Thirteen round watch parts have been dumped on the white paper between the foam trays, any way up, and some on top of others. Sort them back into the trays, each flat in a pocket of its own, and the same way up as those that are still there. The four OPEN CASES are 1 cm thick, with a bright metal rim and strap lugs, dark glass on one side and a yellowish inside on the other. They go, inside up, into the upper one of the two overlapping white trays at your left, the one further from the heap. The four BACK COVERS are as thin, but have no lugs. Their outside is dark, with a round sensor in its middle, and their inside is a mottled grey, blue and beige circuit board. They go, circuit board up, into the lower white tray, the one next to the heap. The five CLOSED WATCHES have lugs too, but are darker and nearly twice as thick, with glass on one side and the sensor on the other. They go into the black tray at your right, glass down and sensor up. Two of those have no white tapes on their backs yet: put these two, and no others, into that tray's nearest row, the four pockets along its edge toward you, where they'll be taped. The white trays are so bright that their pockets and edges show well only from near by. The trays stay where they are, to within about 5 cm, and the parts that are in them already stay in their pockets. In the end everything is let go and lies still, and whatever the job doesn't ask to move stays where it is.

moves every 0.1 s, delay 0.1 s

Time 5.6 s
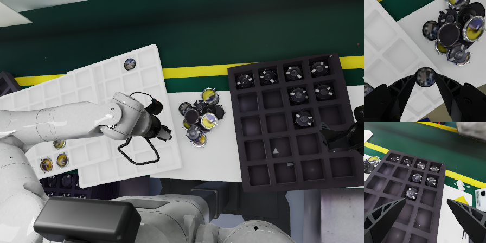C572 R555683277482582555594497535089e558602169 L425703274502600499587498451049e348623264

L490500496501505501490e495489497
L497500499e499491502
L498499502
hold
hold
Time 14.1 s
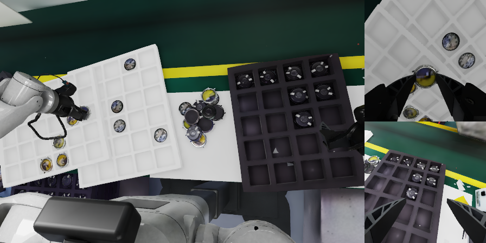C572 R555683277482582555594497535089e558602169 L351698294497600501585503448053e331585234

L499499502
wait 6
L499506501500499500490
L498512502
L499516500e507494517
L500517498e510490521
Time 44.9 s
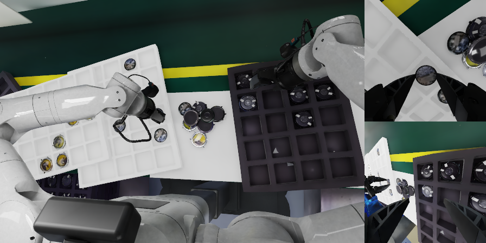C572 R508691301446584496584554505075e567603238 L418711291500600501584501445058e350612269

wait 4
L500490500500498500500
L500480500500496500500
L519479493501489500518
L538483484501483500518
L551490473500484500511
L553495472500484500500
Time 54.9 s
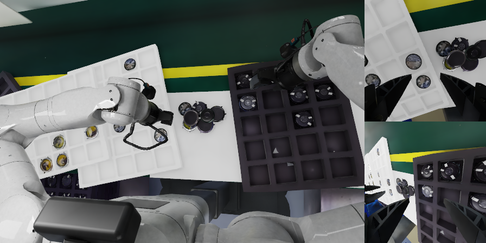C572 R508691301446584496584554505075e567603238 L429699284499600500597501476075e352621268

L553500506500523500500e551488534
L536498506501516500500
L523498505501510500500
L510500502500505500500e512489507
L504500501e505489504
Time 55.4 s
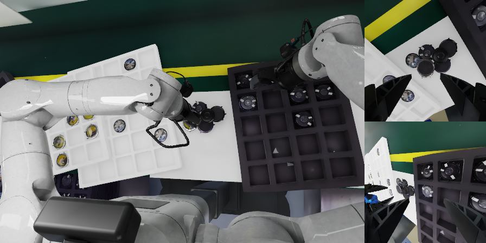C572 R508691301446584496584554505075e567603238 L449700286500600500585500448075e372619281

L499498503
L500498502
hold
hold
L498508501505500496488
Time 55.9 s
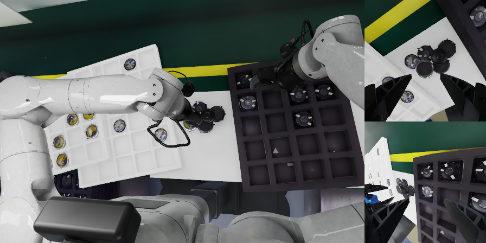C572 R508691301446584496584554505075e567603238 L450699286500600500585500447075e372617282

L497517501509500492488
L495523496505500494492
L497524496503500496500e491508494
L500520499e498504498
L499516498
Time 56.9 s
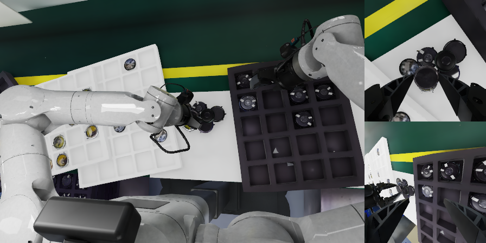C572 R508691301446584496584554505075e567603238 L449712288510599511585498447064e367623278

L500500499500500500472
L500501499500500500483
L500501499500500500484
L500500499500500500484
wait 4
L500493500502503496490
L500485500504505493490
L500477504509511483490
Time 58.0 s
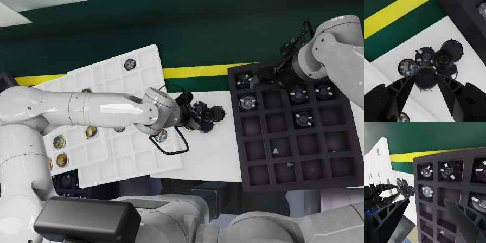C572 R508691301446584496584554505075e567602238 L450710287513598512583495444053e364622276

L503471509515516474490
Re497491505 L496473512516516472490
Re497489506 L495476513515516473490
R488497500500500508500 L494478516515516473490
R474493501499501517500 L495479517516517473490e476500461
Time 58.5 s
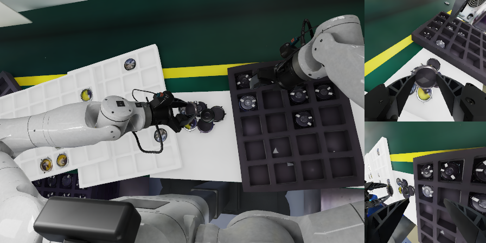C572 R507690301444582496582557505075e567601239 L454696292563574522554478419053e341619258

R458487502499503528500 L493480519516516474490e487506474
R445483503499504536500 L495481517515516474490
R442483501498504539500e487515525 L496481517515516474490
R442484500498503538500e482521531 L498481518515517474490
R450489498498502532500 L500485515513514478490
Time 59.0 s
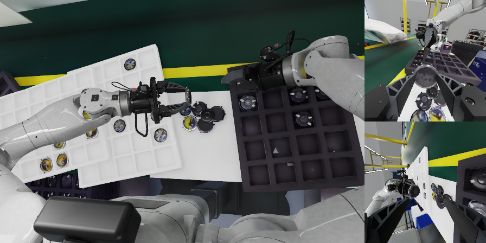C572 R481681303407537501537593502075e564608246 L454682299596526510514486402053e337622250

R457490498498502528500 L501488514511511482490
R471492500499501519500 L502492509507508488490
R481496499500500511500 L502495507505505493490e512515507
R492497501501500505500 L502497503503502497490e505510501
R498499499 L501499503
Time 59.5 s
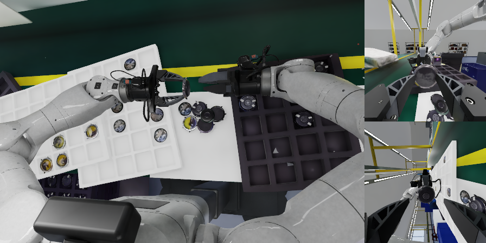C572 R465677303400500504500600499075e556619255 L454677303600501496496499400053e345631257

hold
L500498502
hold
hold
hold
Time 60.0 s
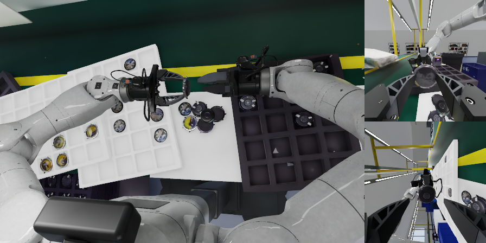C572 R464676303400499504499600499075e556620255 L454677304600500496496499400053e345632257

hold
hold
hold
hold
R492500501500500500491
R485501501500500500491
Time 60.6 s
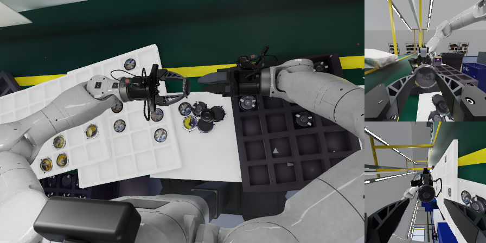C572 R464676303400500504500600500074e556619256 L454676304600500496496499400053e345631257

R479500500500500501494
R478499499
R480499498
R484499499
R489499499
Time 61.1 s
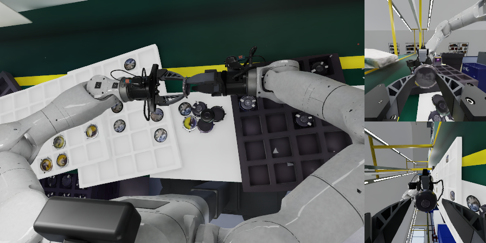C572 R455677304400499504499600500067e553620259 L454676304600500496496499400053e345631257

R493499499
R496499499
R498499499
R499499499500499500469
R499499499500500500469
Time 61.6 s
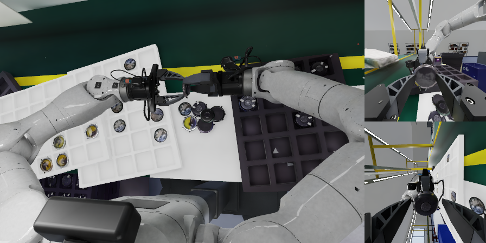C572 R453677304400499504499600500061e552621260 L454676304600500496496499400053e345631257

R499499500500500500481
R499500500500500500483
R500500500500500500483
R500499500500500500483
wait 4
L500500499500501499516
L500500499500501499516
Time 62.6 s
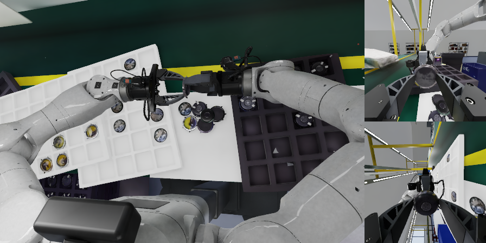C572 R453676304400499504499600500053e552621260 L454676304600500496496499400054e345631257

L500501500499500500512
L499502500
hold
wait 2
R512501499 L487502499
R524501498 L474504499
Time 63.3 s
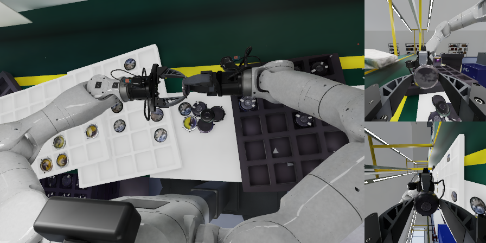C572 R453676303400499504499600500053e553620258 L454676304600499496496499400067e344631256

R542508489497504490490 L477508502489488506509
R554513479493507480490 L488511501478477511509
R559511471492508478490 L495511492474475511505
R557509470492508478490 L496511492474474511500
R556509470492509478490 L498511492474474511500e485489471
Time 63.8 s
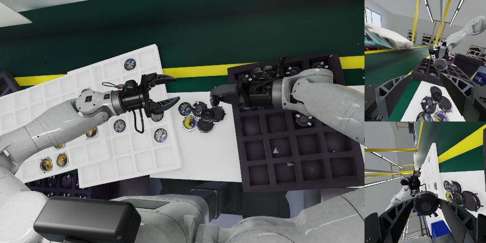C572 R476682294404527510526596489053e566612239 L447682305595518525529471409075e335625245

R556508471493509479490 L499511492474474511500e491494479
R555508470493509479490 L499511492474474510500
R555508472493509479490 L500511491474475510500
R554507473494509479490 L502510492474475511500
R555508473494509478490 L505508492475476511500
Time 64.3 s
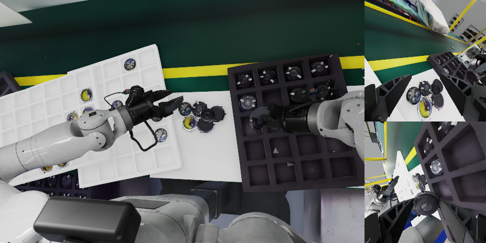C572 R505689277426566514560574469053e571612201 L443691302567557549575449457075e333623240

R555509471493509477490e490490459 L506507493475476510500
R556509471493508477490e491483468 L506507495475475509500
R557510470492508477490 L507507495475475510500e538530540
R557511470492508477490 L506508497475475511500e544527540
R555511470492508478490 L508509495475475509500
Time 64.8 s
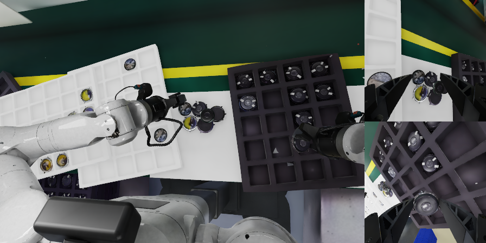C572 R535695261462592511578538450053e566608182 L441698298527589536591464522075e346632257

R554510470493508478490 L506509496475475510500
R546509474494507481490e495482492 L505507499479479509500
R538507478494506484490e498482498 L505506500483482507500e529484530
R526505484495503489490 L503504501488487505500e518479523
R516503490497502494490 L500500506494493505500
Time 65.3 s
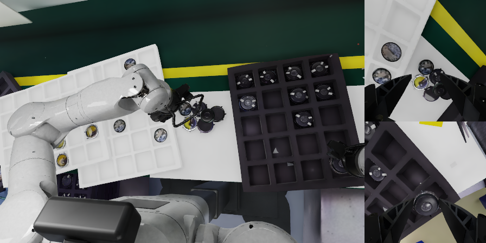C572 R558700248495600502578505438053e563602177 L442703294503600503576496564075e364636271

R508502496499501497490 L500499504498497502500
R504501498
hold
hold
hold
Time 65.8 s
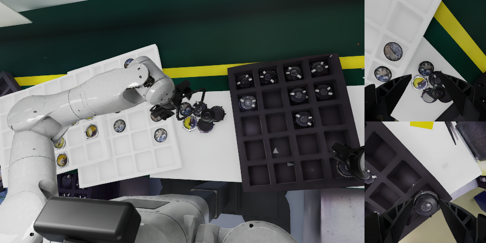C572 R561700246499600500578501437053e563601176 L442703296500600500574500568075e367633274

R500508497
R500516496
R499520497
R499520499
R499517500
R500514500
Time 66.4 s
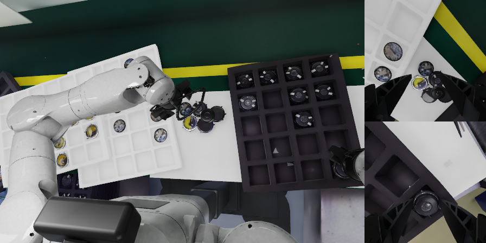C572 R561708245500600500578500437053e564602178 L442703296500600500574500568075e367633274

R500509500
R500505500
R500502501500500500514
R500501501500500500506
hold
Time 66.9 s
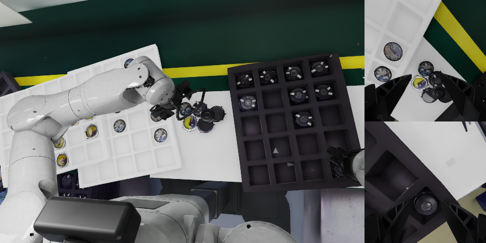C572 R561711245499600500578500437058e565603180 L442703296500600500574500568075e367633274

hold
hold
hold
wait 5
R500490500 L501509500500500500486
R500479500 L501519501500500500486
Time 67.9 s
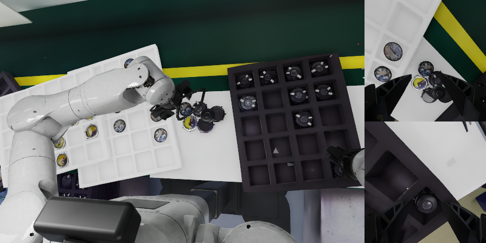C572 R561711245499600500578500437059e565603180 L443703296500600500574500568073e367633274

R499465503501497502500 L500524499500500501491
R498457504502495504500 L500524498e504497504
R483469522504490507517 L501520498e504493505
R466485539505485510517e513499528 L498514502
R454493548504483513510e519503543 L500509502
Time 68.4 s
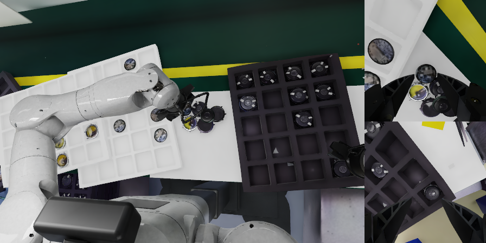C572 R556696251491600502583509446070e564601178 L443713296500600500573500568062e368633275

R455495546503483512500 L500507500
R455495547504483512500 L500504499
R455494547504484512500 L500502499e502495503
R455495547504484512500 L501501500499500500474e502493504
R455495547504484512500 L500499502500500501474
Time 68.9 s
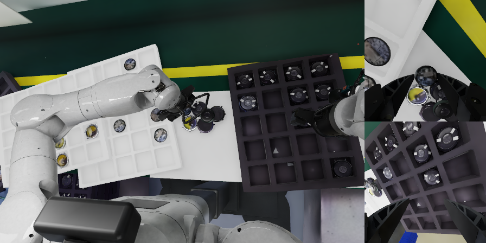C572 R533694274468595503591532473075e571606202 L443716295500600500573500568056e368633275

R456495546504484512500 L501499502501500500485
R456496545504484512500 L500500500500500500488
R463497537502486510500 L500501499499500500488
R470498534502486508500e485480558 L500500500500500500488
R484499524501491503500
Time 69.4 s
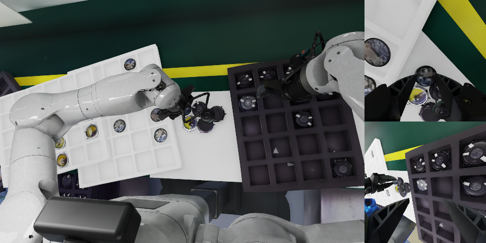C572 R511691296448585499585552499075e571606228 L443716296499600500573501568049e369632276

R490501513500496502500
R495501505
R498500501
hold
hold
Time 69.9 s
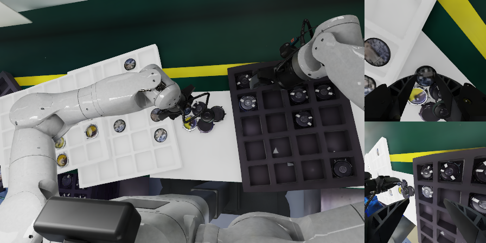C572 R508691301446584496584554505075e567604238 L443715296500600500573500568049e368631276

L500489500
L500478500
L489469507500495500490
L478466512500491500490
L458479521501489500490
L444493527501488499490
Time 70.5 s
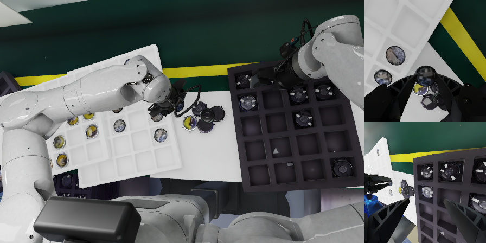C572 R508691301446584496584555505075e567604238 L437704298499600500568501573049e363627275

L443501525500488500490
L451502521500489500490
L468502513499493500490
L479501508499496500490
L491500503
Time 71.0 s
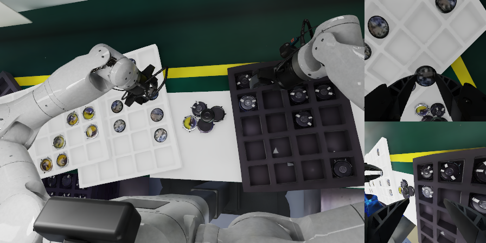C572 R508691301446584496584555505075e567604238 L415704309500600500556500583049e351623267

L496500501e499505497
Le500506498
L500502499
hold
hold
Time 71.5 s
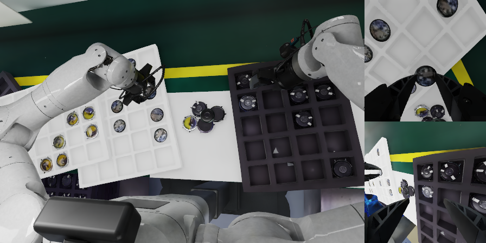C572 R508691301446584496584555505075e567604238 L414704309500600500555500583049e350624266

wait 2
L500506499
L500511499500499501490
L500515499
L500516498
L500513499
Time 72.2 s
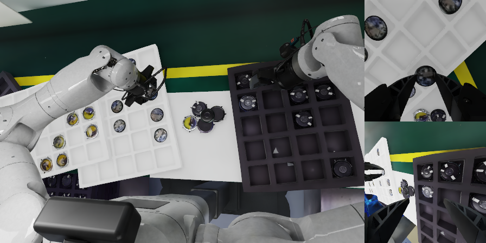C572 R508691301446584496584555505075e567604238 L414708309499600500554501584049e351626266

L500511499
L500507500
L500505499
L500503500500500500514
L500502500500500500509
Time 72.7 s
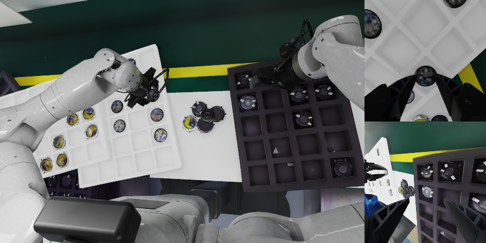C572 R508691301446584496584555505075e567604238 L414711309499600499554501584050e351627266

L500501500500500500505
hold
hold
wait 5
L500489500501502500500
L500478500500504500500
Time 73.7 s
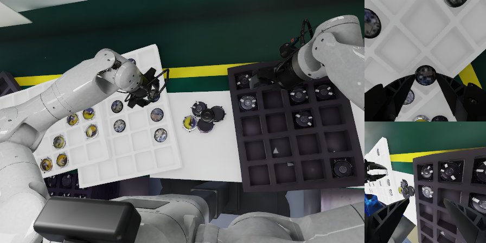C572 R508691301446584496584555505075e567604238 L414711309499600499555501584058e351627266

L504473498500520500518
L510474495501535499518
L519485487501540500512
L526495481501540500500
L532499476500541500500
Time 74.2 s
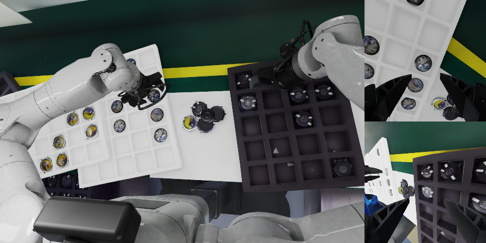C572 R508691301446584496584555505075e567604238 L419702305499600500588501547075e352623268

L532499476501540500500
L532499477501541500500
L532500476500541500500
L533500477500541500500e522489519
L533500477500541500500e525485520
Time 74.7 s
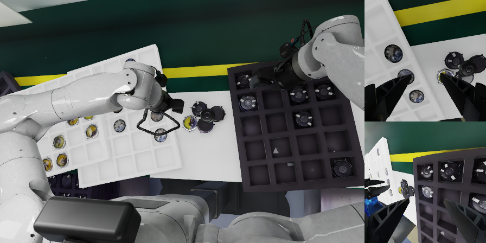C572 R508691301446584496584555505075e567604238 L435703292499600500597500474075e360623274

L527498482501536500500
L523498484501530500500
L516499488501520500500e516486511
L511499492501513500500e513482510
L503498500501506500500
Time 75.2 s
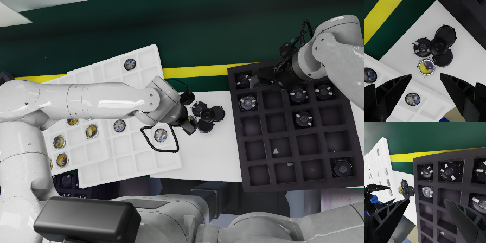C572 R508691301446584496584555505075e567604238 L446704283500600500571500429075e370619280

L501498501
hold
hold
hold
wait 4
L501509500500505500488
